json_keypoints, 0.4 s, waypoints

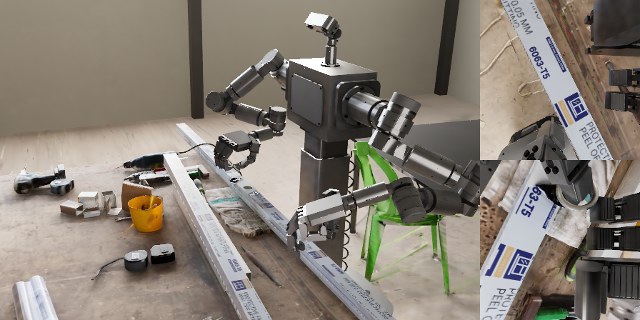R 299 -203 98, 22 11 -97, -97 9 -21, 8, tips -62 -81 123, -60 -94 118, -35 -109 116, -6 -90 63. L 256 438 100, -29 -6 -96, 95 6 -29, 71, tips -58 72 136, -71 150 129, -51 180 130, -11 105 32. Camera 943 1678 861, -32 -88 -34, -94 34 0
{"right": {"points": [272.2, -216.4, 214.5, 312.4, -204.4, 101.2, 284.8, -201.9, 95.2], "thumb": [-61.8, -81.4, 122.9], "index": [-59.8, -94.1, 118.2], "middle": [-35.4, -109.1, 116.4], "ring": [-5.8, -89.7, 62.7]}, "left": {"points": [290.3, 444.9, 214.4, 299.2, 440.7, 86.4, 212.1, 435.1, 113.0], "thumb": [-58.2, 72.4, 135.9], "index": [-71.1, 149.8, 128.7], "middle": [-51.0, 179.5, 130.0], "ring": [-11.1, 104.9, 32.3]}}

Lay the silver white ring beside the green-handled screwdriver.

{"right": {"points": [275.9, -240.5, 218.3, 316.5, -228.3, 105.1, 288.3, -225.6, 99.0], "thumb": [-62.2, -82.4, 121.9], "index": [-59.8, -94.1, 118.3], "middle": [-35.4, -109.3, 116.6], "ring": [-5.6, -90.0, 63.8]}, "left": {"points": [290.3, 444.8, 214.2, 299.9, 440.7, 86.0, 211.3, 435.0, 113.2], "thumb": [-58.2, 73.0, 135.5], "index": [-70.6, 148.7, 128.5], "middle": [-50.7, 178.9, 130.1]}}
